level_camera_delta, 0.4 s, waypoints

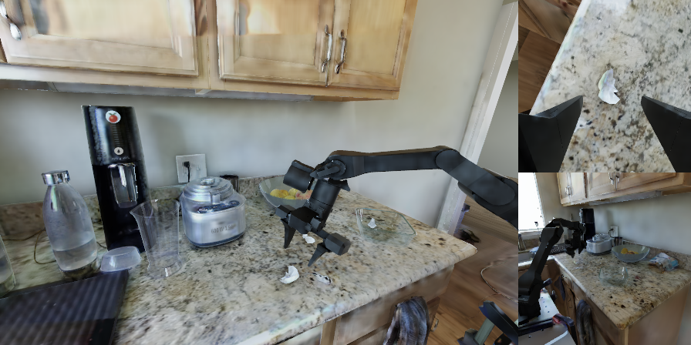R 105 341 436, -35 93 -15, -70 -15 70, 69. Camera 422, 0 29 96, 100 -2 0

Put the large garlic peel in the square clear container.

R483561494497494503505
